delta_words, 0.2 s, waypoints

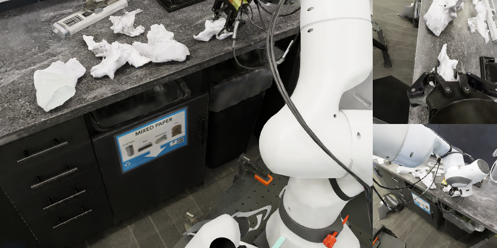R 106 776 1120, -50 87 -2, -52 -28 80, 49. Camera 812, 0 75 66, 100 0 0

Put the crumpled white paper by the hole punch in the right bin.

R right 1 up 23 near 1 tipaway 0 close 41
